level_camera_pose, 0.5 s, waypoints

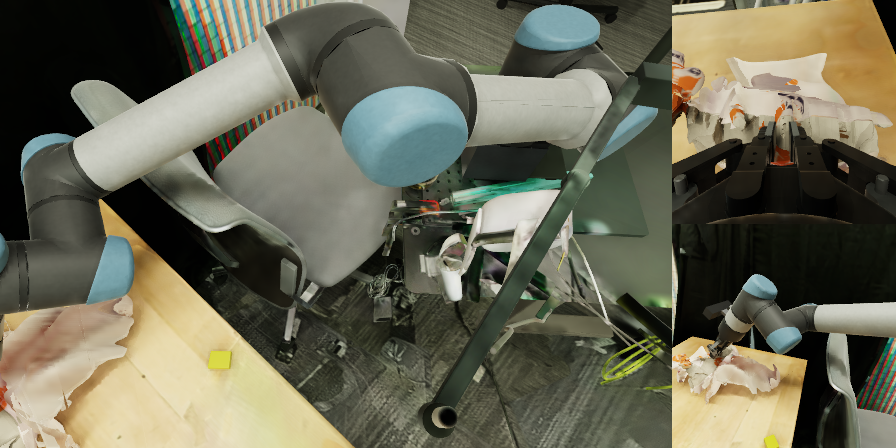R -474 603 49, -43 82 -38, -66 0 75, 12. Camera 689, 1 89 46, 100 -1 0
R382651262457582462434500575012

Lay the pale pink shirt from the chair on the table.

R382651262457582462434500575052
